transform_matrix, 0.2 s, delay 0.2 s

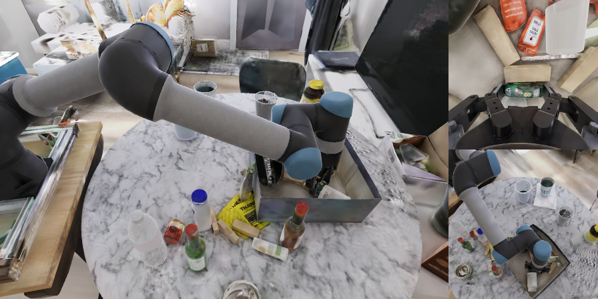R 885 -106 24, 7 -14 -99, 85 52 -1, 67. Camera 516 -519 623, 11 72 -69, 99 -15 0
matrix: -0.515 0.854 0.073 0.885 0.843 0.520 -0.137 -0.106 -0.155 -0.009 -0.988 0.024; gripper: 0.067

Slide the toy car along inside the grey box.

matrix: -0.514 0.855 0.074 0.844 0.844 0.519 -0.136 -0.114 -0.155 -0.008 -0.988 0.077; gripper: 0.058
